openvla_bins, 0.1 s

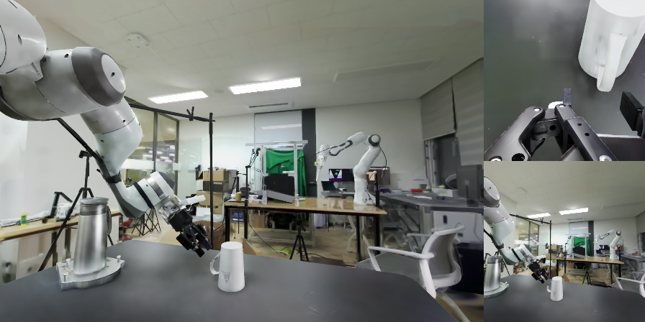R -132 318 698, 68 70 -22, -26 -5 -96, 51. Camera 353, 0 -100 8

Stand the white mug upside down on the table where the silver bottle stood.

127 116 129 130 129 135 151
